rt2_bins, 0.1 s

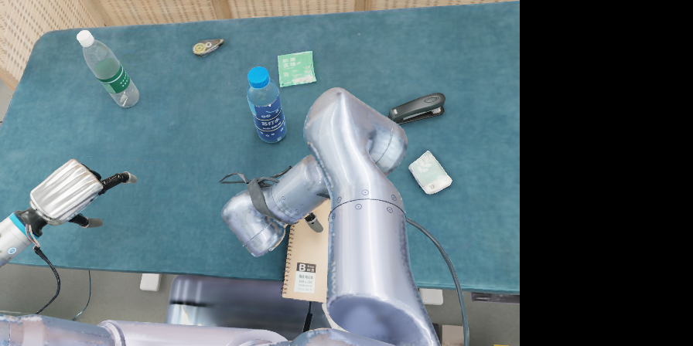R 327 -149 29, -41 -1 -91, 91 3 -41, 83, tips -26 80 127, -36 156 133, -33 84 76, -47 88 63, -61 83 52. L 278 223 170, 16 -34 -93, 68 -65 35, 93, tips 5 78 132, 17 160 142, 24 80 83, 42 84 81, 55 82 65. Camera 3 -198 858, 43 19 -88, 10 -98 -16

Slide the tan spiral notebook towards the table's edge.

0 123 129 128 128 128 128 46 128 128 128 128 128 128 128 128 128 128 128 128 128 128 128 127 117 124 135 129 116 29 128 129 128 128 127 128 128 128 128 128 128 128 128 128 128
